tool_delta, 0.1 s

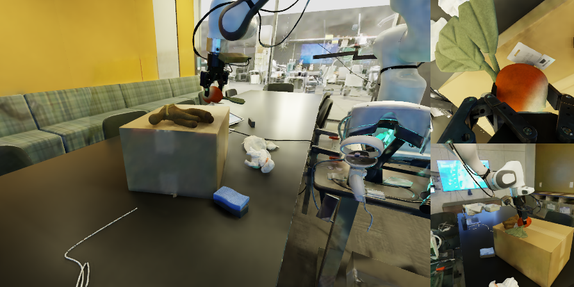R -8 131 901, -9 99 11, -71 2 -71, 71. Camera 483, 0 37 93, 100 0 0

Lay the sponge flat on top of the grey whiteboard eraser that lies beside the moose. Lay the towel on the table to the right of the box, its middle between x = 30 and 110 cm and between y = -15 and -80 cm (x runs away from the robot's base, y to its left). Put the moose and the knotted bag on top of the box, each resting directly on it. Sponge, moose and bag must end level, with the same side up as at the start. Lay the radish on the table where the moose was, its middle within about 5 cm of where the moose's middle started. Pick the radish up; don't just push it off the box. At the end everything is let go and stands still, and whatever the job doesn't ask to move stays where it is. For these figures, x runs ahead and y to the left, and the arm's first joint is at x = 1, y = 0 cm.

R549486497498500500460
